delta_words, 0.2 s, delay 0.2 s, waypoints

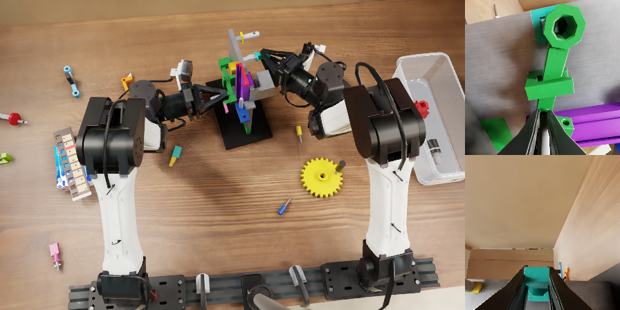R 75 778 570, -74 0 67, 0 100 1, 18. L -31 797 474, 96 -1 27, 4 -98 -18, 8. Camera 891, -1 93 37, 100 1 0

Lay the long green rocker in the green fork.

R close 15 L right 0 tipaway 0 close 8
